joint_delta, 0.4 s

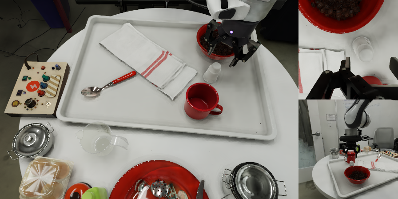R joints 17 31 2 -110 -2 141 61, 591 208 111, -1 0 -100, 64 77 0, 63. Camera 952 -8 557, -45 1 -89, 1 100 0

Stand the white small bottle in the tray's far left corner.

R501563496505497561501501
